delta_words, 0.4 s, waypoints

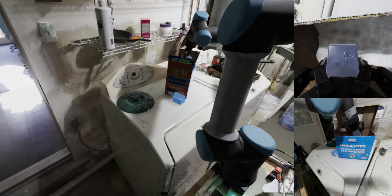R 277 337 979, -4 92 38, -47 32 -82, 57. Camera 558, 1 57 82, 100 -2 0

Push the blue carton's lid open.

R left 3 down 21 near 10 tipnear 7 ccw 3 tipleft 4 close 40
